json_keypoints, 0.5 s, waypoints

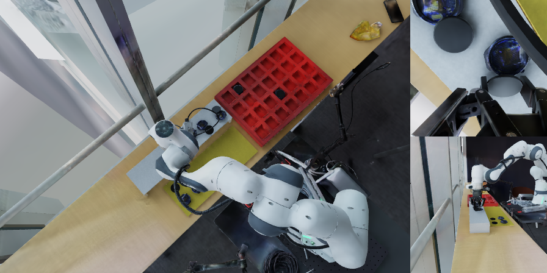R 678 247 89, 0 0 -100, -81 59 0, 44. Camera 341 362 1466, 20 -19 -96, -67 -74 1
{"arm": {"points": [677.4, 247.0, 208.9, 703.5, 227.7, 89.1, 652.1, 265.5, 88.8]}}

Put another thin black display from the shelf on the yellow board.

{"arm": {"points": [609.9, 223.0, 249.6, 617.6, 213.9, 129.7, 601.6, 231.1, 129.6]}}
